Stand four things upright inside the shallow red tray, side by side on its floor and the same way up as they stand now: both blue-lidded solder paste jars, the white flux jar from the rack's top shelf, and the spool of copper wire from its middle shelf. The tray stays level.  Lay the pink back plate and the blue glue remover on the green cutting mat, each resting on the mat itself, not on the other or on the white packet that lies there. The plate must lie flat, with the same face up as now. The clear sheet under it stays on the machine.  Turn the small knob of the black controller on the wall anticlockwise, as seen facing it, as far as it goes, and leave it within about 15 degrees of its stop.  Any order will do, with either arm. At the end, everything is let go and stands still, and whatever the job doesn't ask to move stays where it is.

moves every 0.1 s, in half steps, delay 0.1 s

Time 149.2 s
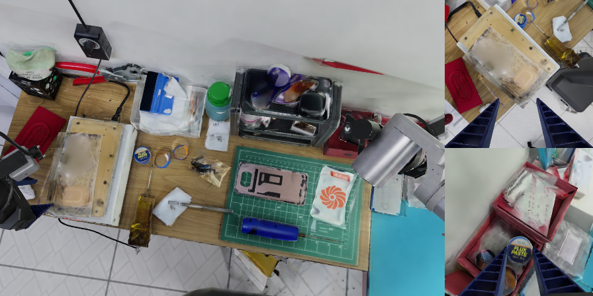C574 R613731313556579526542500409039e604646244 L419700286534591525560500420057e386590222

R502506500500500500508
hold
hold
hold
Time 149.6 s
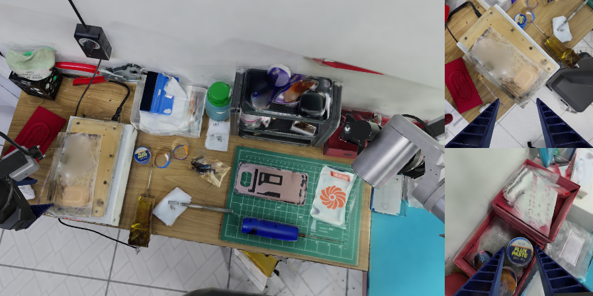C574 R613732313556579526542500409047e604646244 L419700286534591525560500420057e386590222

hold
R500490498
R500478498
R500474500
R498474499
R494474493
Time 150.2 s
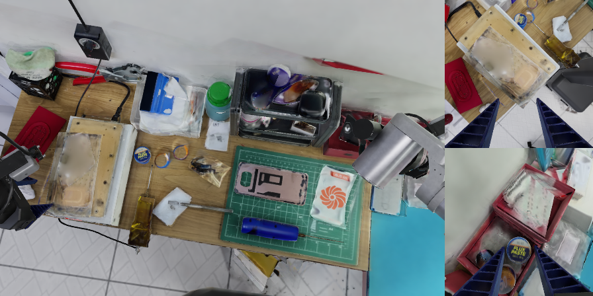C574 R613728312556579525542499409047e605645244 L419700286534591525560500420057e386590222

R494472493
R492474492
R491474490
R489474488
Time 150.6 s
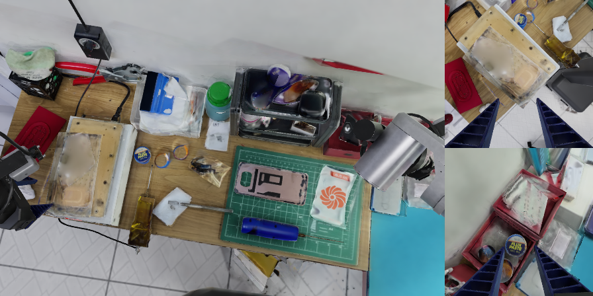C574 R611723310556579525542499409047e607642243 L419700286534591525560500420057e386590222

R494480493
R498490499
R500496500
hold
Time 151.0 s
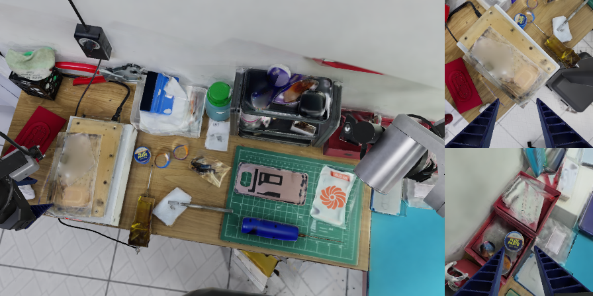C574 R611721309556579526543499410047e608641242 L419700286534591525560500420057e386590222

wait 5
R485498499499494502500e502498500
R447492492493482506500e500492502
R398484478486464509500e499486506
R363476460480448511500e498482509
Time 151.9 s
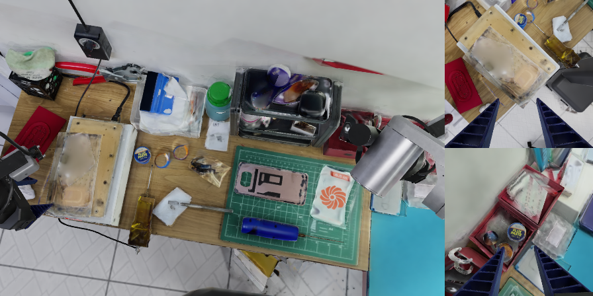C574 R600719307549583528554497416047e608639243 L419700286534591525560500420057e386590222

R350468438476436510500e498480509
R356464418475430508500e498478509
R378462407476432503500e498476509
R408466404480438501500e498478509
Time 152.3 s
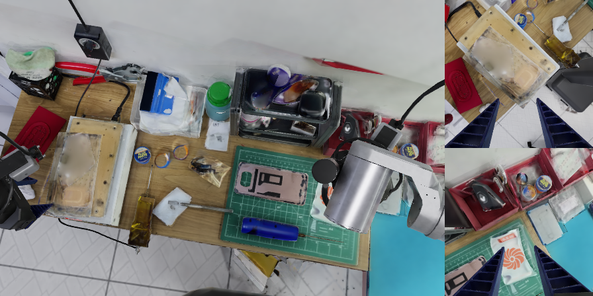C574 R571712291530590530586488451047e608635245 L419700286534591525560500420057e386590222

R436474420485450499500e499484504
R467484448491468498500e499490502
R487494480496486499500e499496502
R499500496
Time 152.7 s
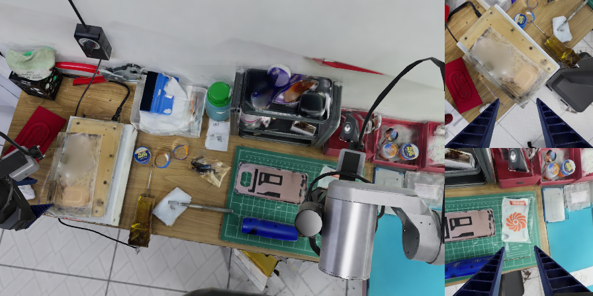C574 R562708280523593530595485474047e607633246 L419700286534591525560500420057e386590222

hold
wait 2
R491504504500496502500e495504505
R462516521501488506500e487512513
R423530540501476514500e473524525
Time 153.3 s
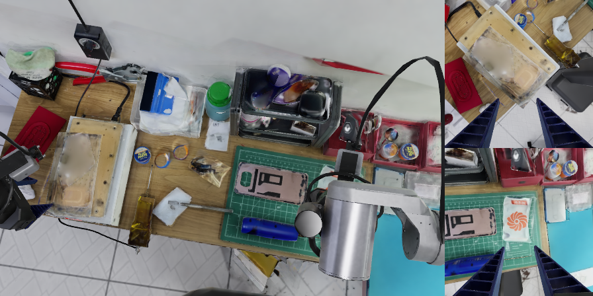C574 R559709282520593531597486479047e605634247 L419700286534591525560500420057e386590222

R390540558505466519500e462532531
R366544570507458523500e451538536
R342544571512448524500e439542539
R329540570518444523500e429544539
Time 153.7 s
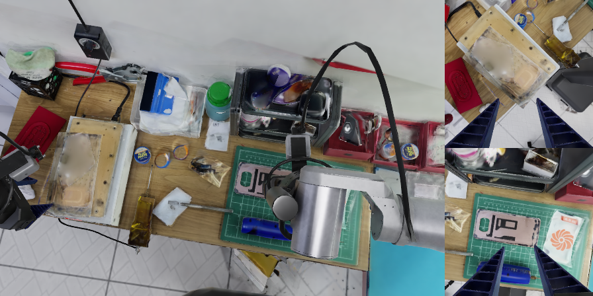C574 R531718296493592539599503511047e596641254 L419700286534591525560500420057e386590222

R319536562521440520500e422544536
R319528552525440519500e417542532
R325520541528442516500e417538523
R339514525529444512500e420534517
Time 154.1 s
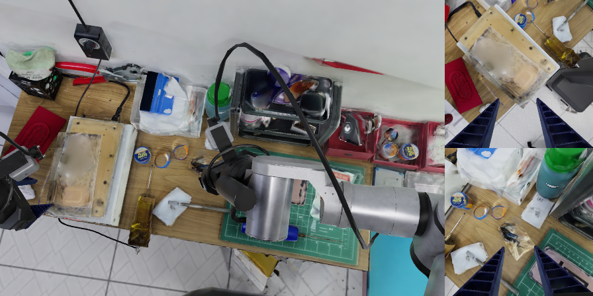C574 R497723306465582544586510550047e582649259 L419700286534591525560500420057e386590222

R357508513529450510500e429528510
R382504505527458508500e440520506
R411502498520468506500e454514505
R448500498513482503500e472508502
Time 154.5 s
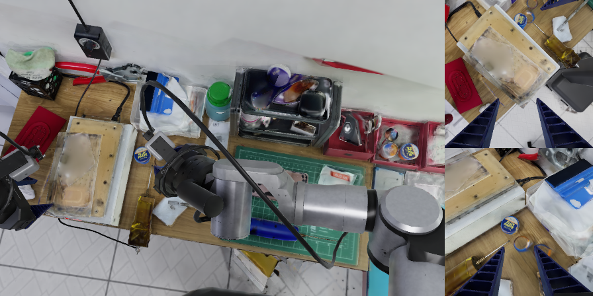C574 R467724308442569543561502579047e568654262 L419700286534591525560500420057e386590222

R482500500504494501500e488504501
hold
hold
hold
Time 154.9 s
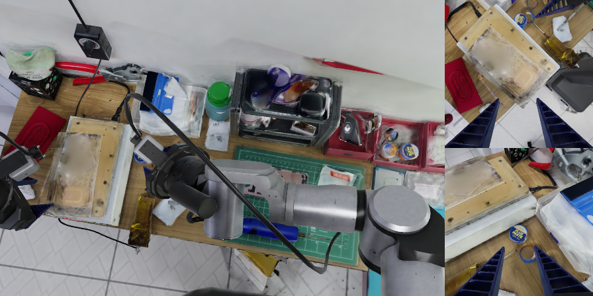C574 R465724308441568543559500581047e565655262 L419700286534591525560500420057e386590222

hold
R492510502
R487520507
R488522509
R488522511500500498504
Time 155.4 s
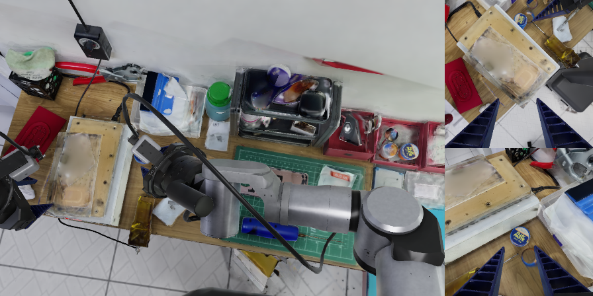C574 R462726309441568543559500581047e563656262 L419700286534591525560500420057e386590222

R486522511
R486520511
R488520511
R486520511
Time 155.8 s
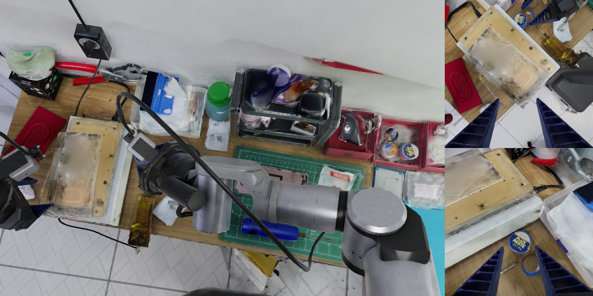C574 R460730311441569543559500581050e559657262 L419700286534591525560500420057e386590222

R490514509
R494510508
R494510508
R495508505
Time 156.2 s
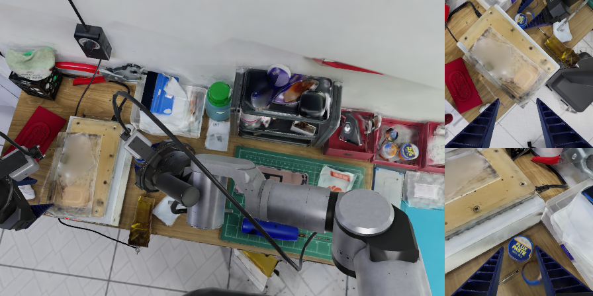C574 R457733313441569542559500581050e555658261 L419700286534591525560500420057e386590222

R499504502
R500500500502500500494
R500500498502500500494
R500500498500500500488
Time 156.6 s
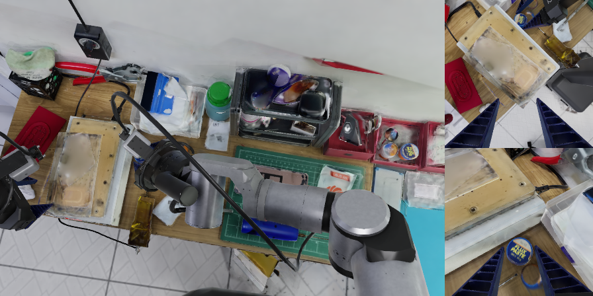C574 R457733313441568543559500581047e554658261 L419700286534591525560500420057e386590222

R500500500500500500488
R500500502500500500488
R500500500500500500488
R500500500500500500494
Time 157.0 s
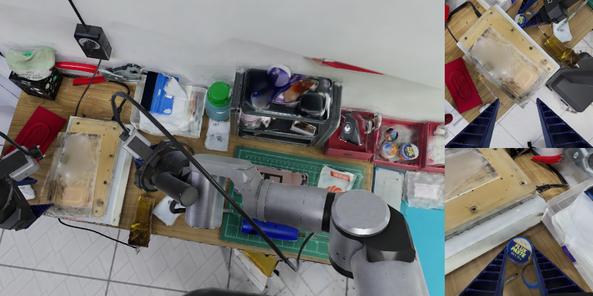C574 R457733313441569543559500581038e554658261 L419700286534591525560500420057e386590222

R500500500500500500494
R500488500500500500494
R500476500500500500504
R500472502
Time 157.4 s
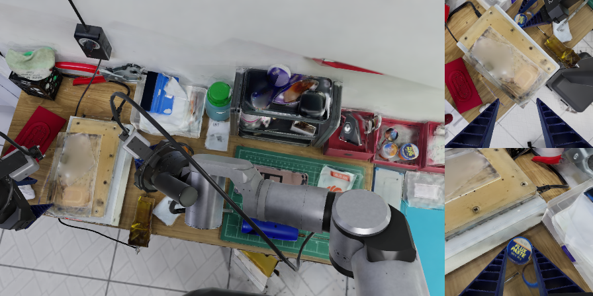C574 R457731313441569543559500581038e555657262 L419700286534591525560500420057e386590222

R504474499
R505472497
R505472497e513476511
R508474492e517478510
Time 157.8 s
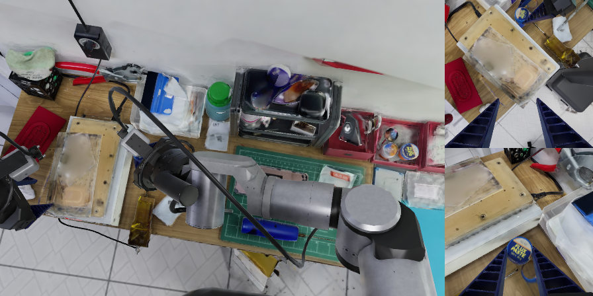C574 R458727313441569543559500581038e557655263 L419700286534591525560500420057e386590222

R514478489
R515480486
R514476489
R516476488
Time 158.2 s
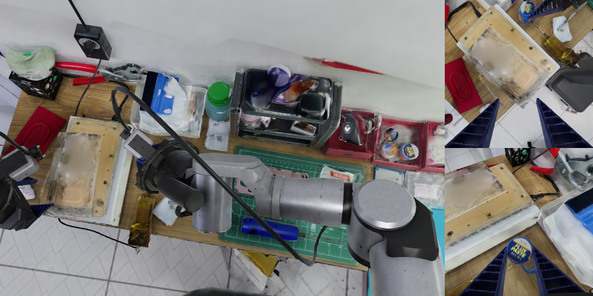C574 R461722310441569543559500581038e561652264 L419700286534591525560500420057e386590222

R509484494
R501494498
hold
hold
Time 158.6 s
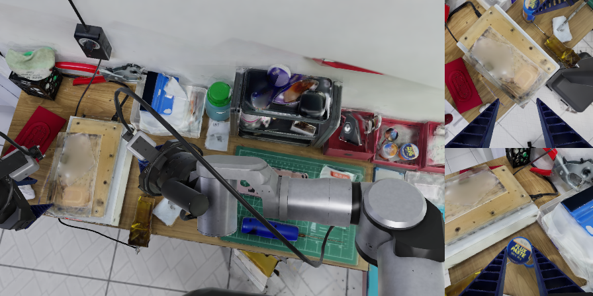C574 R462720309441569543559500581038e564651264 L419700286534591525560500420057e386590222

hold
R511500504498504500500e508500500
R543502509494514499500e524498497
R588508515487528495500e548496493
R624508514482540492500e565494487
R654506508480552492500e579492480
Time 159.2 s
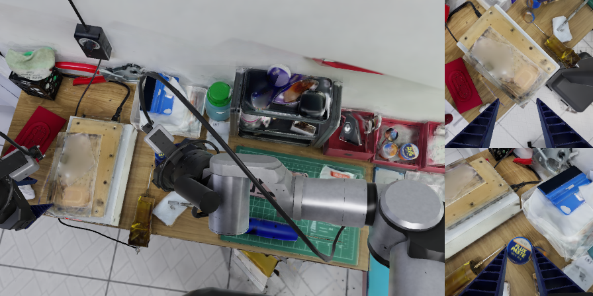C574 R479721312452574547573504568038e573650262 L419700286534591525560500420057e386590222

R678502498480560492500e592488471
R696496485481564490500e596482463
R707486471483566488500e596476455
R707478456486566485500e593472448
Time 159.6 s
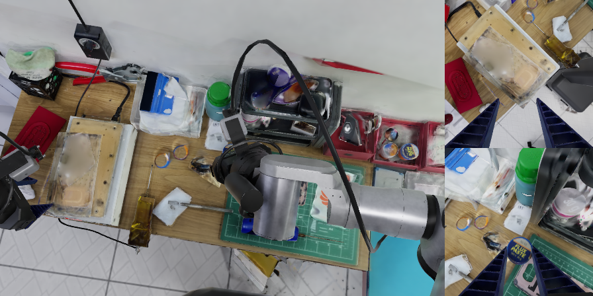C574 R520720310483584552597504525038e591646255 L419700286534591525560500420057e386590222

R701468445490564484500e585468443
R684462437496560482500e575466442
R659460434500552484500e562468447
R630462439501542485500e548470452
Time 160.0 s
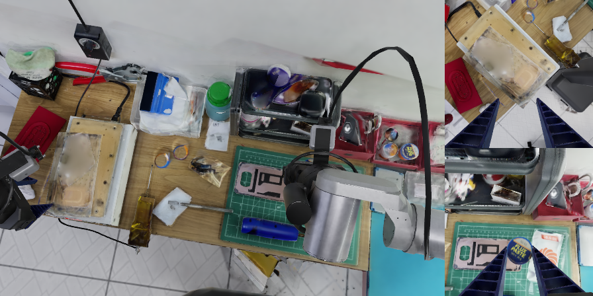C574 R560713298517585549598492480038e606640245 L419700286534591525560500420057e386590222

R595468451501530487500e535476463
R555480471503516493500e519486477
R520494487500506498500e508494490
R503500497
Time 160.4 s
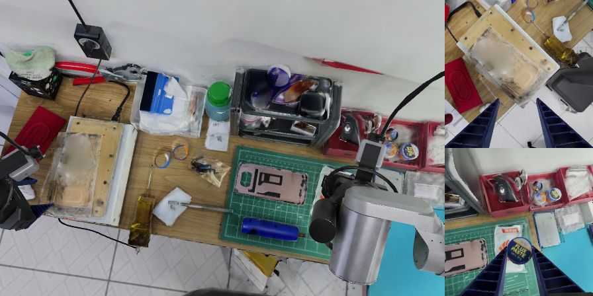C574 R573708291529584547593487466038e612636239 L419700286534591525560500420057e386590222

hold
hold
hold
R509506514505504503500e503504493
R535520555514514507500e510516479
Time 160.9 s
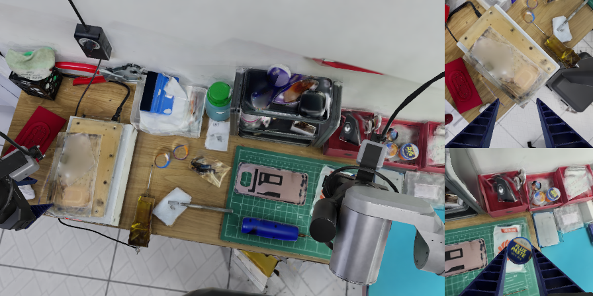C574 R573709292528583548593488465038e612637237 L419700286534591525560500420057e386590222

R587534599523526509500e518526461
R643540613530532505500e521530448
R684536595530530495500e523528441
R681532557522522489500e516522447
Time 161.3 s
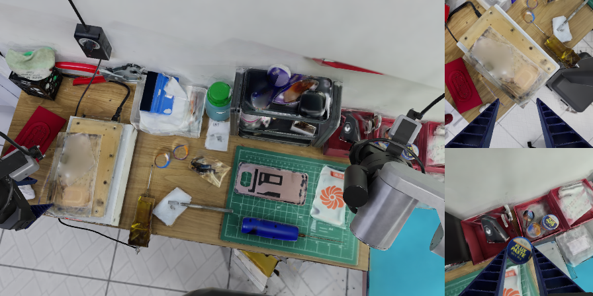C574 R598715314535573558585501448038e615641230 L419700286534591525560500420057e386590222

R629520526512514489500e510512465
R558510503503506495500e505504485
R513500501
hold
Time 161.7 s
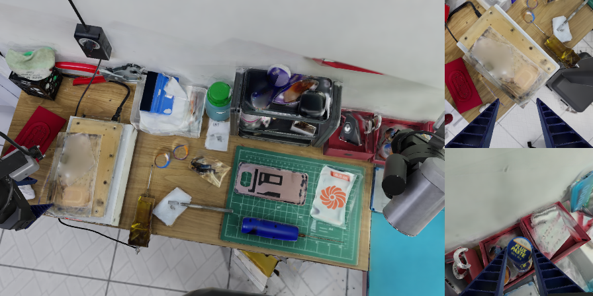C574 R614718317542568560582500443038e617644225 L419700286534591525560500420057e386590222

hold
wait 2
R501504512
R503506522
R502506528
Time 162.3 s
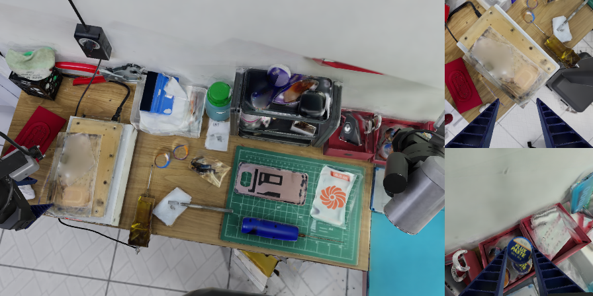C574 R614718319542568560582500443038e616644226 L419700286534591525560500420057e386590222

R502506518
R502508518
R503512522
R503510520
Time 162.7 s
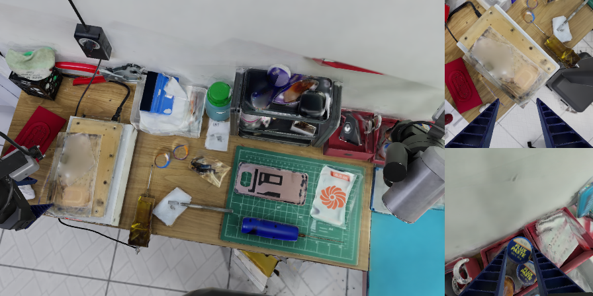C574 R615719323542568560582500443038e615646228 L419700286534591525560500420057e386590222

R501518512
R499526506
R500520502
R502520501
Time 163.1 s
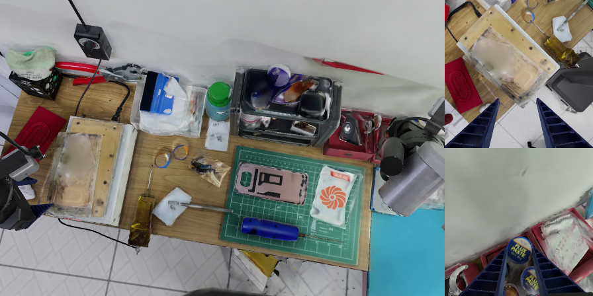C574 R615723325541568560582500443038e613649230 L419700286534591525560500420057e386590222

R501526504
R500522500
R501518498
R500520500
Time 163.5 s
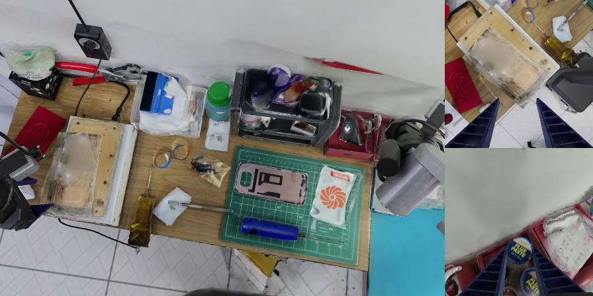C574 R615727326542568560582500443038e611651231 L419700286534591525560500420057e386590222

R498528499
R500526498
R501516498500500500514
R501506498500500500508
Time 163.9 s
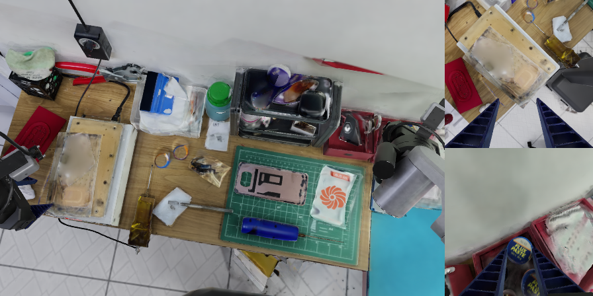C574 R615731326541568560582500443040e610653231 L419700286534591525560500420057e386590222

R500504498
hold
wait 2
R500488500
R500476498
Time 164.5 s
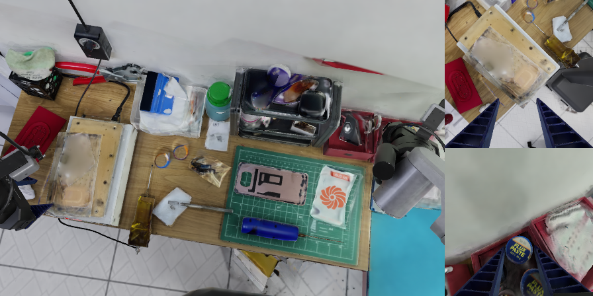C574 R615731326541568560582500443046e611652231 L419700286534591525560500420057e386590222

R500478500
R498478499
R496474493
R496468493
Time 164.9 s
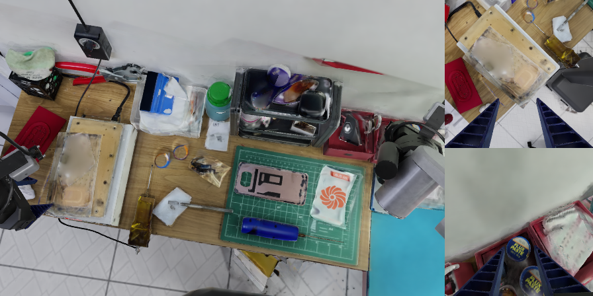C574 R615726325542568560582500443046e612650230 L419700286534591525560500420057e386590222

R495480495
R495482495
R493478489
R493472489
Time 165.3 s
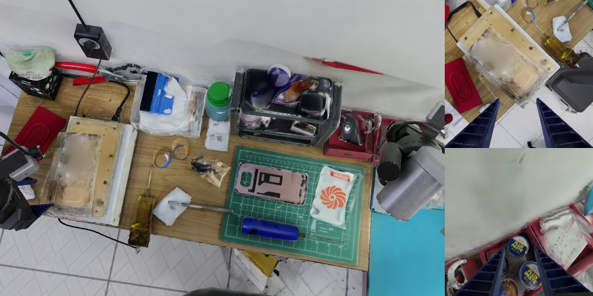C574 R614722323542568560582500443046e614648229 L419700286534591525560500420057e386590222

R491472488
R494482493
R494482493
R493476489
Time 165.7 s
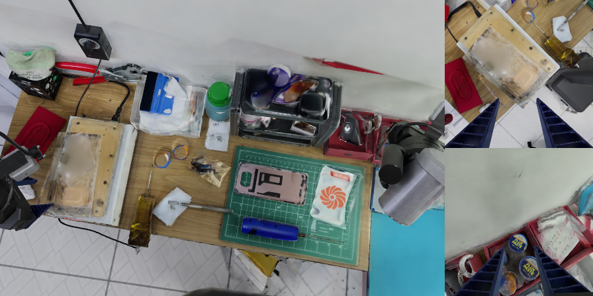C574 R612718321542568560582500443046e615645228 L419700286534591525560500420057e386590222

R493472489
R491472490
R494480491
R497490497
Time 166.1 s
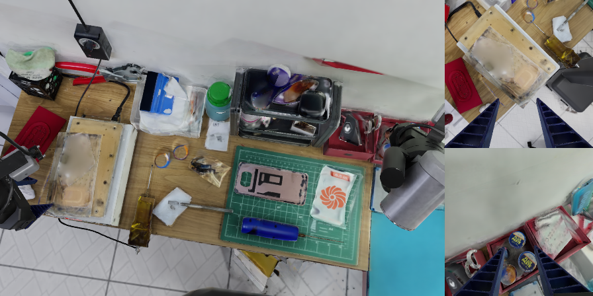C574 R611713319542568560582500443046e616643227 L419700286534591525560500420057e386590222

hold
hold
hold
hold
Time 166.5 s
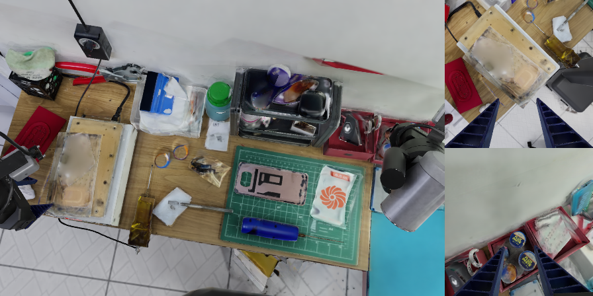C574 R611713319541568560582500443046e617642227 L419700286534591525560500420057e386590222

hold
hold
hold
hold
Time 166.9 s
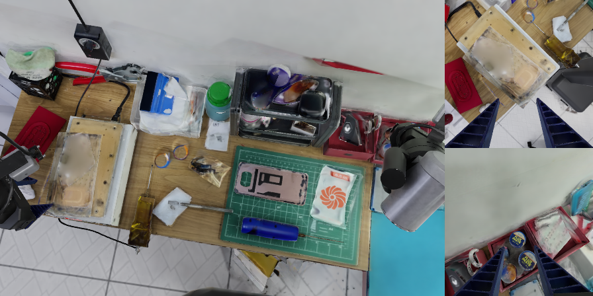C574 R611713319541568560582500443046e617642227 L419700286534591525560500420057e386590222

hold
hold
hold
hold
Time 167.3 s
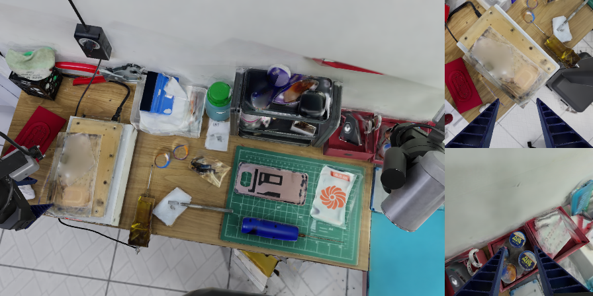C574 R611713319541568560582500443046e617642227 L419700286534591525560500420057e386590222

hold
